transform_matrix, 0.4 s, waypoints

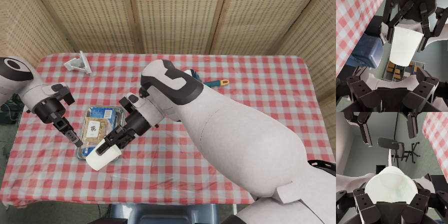R 328 168 254, -70 70 -11, 10 -6 -99, 66. L 353 262 250, -68 -70 -23, -6 -26 96, 85. Camera 235 -27 863, 36 2 -93, 5 -100 0
right matrix: 0.703 0.100 -0.704 0.328 0.711 -0.062 0.701 0.168 0.026 -0.993 -0.114 0.254; gripper: 0.066
left matrix: 0.731 -0.058 -0.680 0.353 -0.668 -0.263 -0.696 0.262 -0.139 0.963 -0.232 0.250; gripper: 0.085

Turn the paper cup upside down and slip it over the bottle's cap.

right matrix: 0.698 0.081 -0.712 0.328 0.715 -0.029 0.698 0.173 0.036 -0.996 -0.078 0.257
left matrix: 0.763 -0.066 -0.643 0.336 -0.647 -0.082 -0.758 0.246 -0.003 0.994 -0.105 0.256
